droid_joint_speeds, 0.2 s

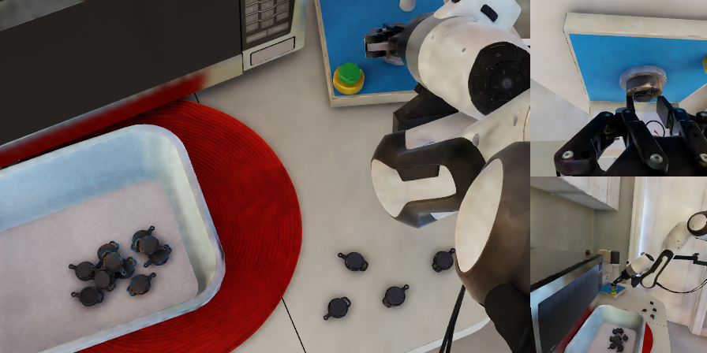R joints -35 73 9 -79 -37 199 11, 762 -289 64, 71 -10 -70, 15 99 1, 33. Camera 162 90 954, 45 -14 -88, -31 -95 0

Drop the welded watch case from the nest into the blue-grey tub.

[0.00, 0.00, 0.00, 0.00, 0.00, 0.00, 0.00, 0.63]
